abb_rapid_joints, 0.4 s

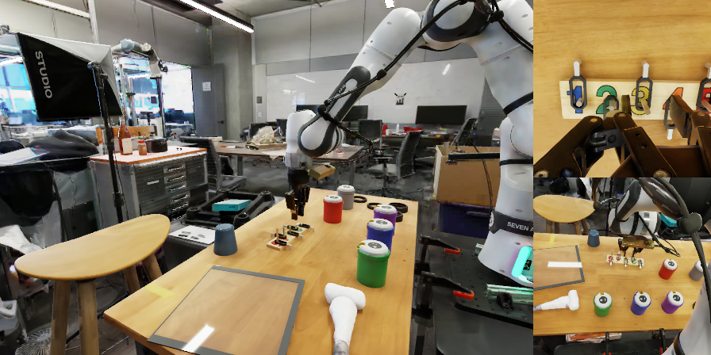R joints 5 25 -4 -122 5 147 3, 576 13 88, 0 2 -100, 10 99 2, 36. Camera 251 832 426, 46 -86 -23, -88 -48 -1
MoveAbsJ [4.8,24.5,-3.6,-121.8,5.0,146.6,2.9], vmax, fine, tool0;
g_MoveTo 36.5;

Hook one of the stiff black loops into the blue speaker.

MoveAbsJ [5.1,25.3,-3.7,-120.7,3.9,146.5,4.3], vmax, fine, tool0;
g_MoveTo 37.1;
